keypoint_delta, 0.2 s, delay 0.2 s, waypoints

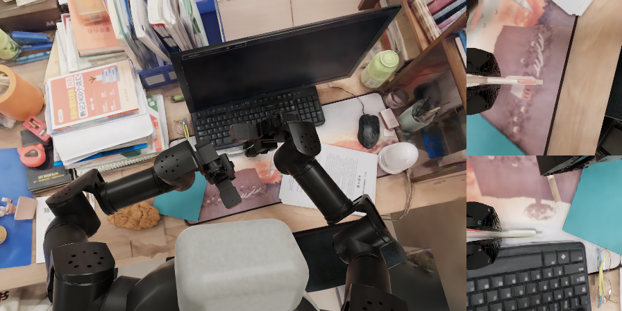R 42 1091 259, -37 93 -5, -14 -1 99, 9. L -22 1073 150, 15 98 -11, -89 8 -45, 9. Camera 1118, 0 98 21, 100 0 0

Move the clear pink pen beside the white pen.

R499509499501500490499500508 L508502517523498515495500521
